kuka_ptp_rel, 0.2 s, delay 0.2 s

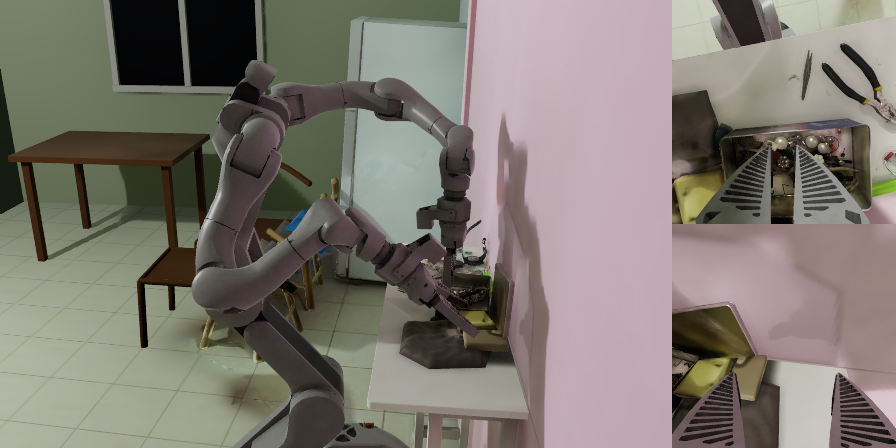R joints -96 -25 31 -151 74 -76 -34, 324 -314 142, 77 3 -63, 3 -100 -2, 119. L joints -27 16 115 -76 12 -48 -59, 343 9 78, 1 1 -100, 34 94 1, 29. Base. Camera 27 -1571 821, 0 94 -34, 100 -1 0

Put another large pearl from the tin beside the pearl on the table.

L: PTP_REL {A1 1.76, A2 -0.91, A3 0.22, A4 1.58, A5 1.89, A6 0.17, A7 1.35}
L: GRIP(30.0)
